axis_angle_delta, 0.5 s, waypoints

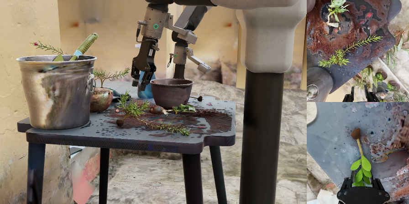R 309 -302 24, 10 -6 -99, 51 86 0, 40. L 393 288 160, 25 -6 -97, -62 75 -21, 28. Camera 244 1334 323, 10 -97 -20, -99 -10 0

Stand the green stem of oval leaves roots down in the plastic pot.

right position: 0.3 0.0 -1.0; rotation: -0.38 -0.77 0.51 0.4; gripper: 4.0
left position: 0.0 0.0 0.0; gripper: 2.7
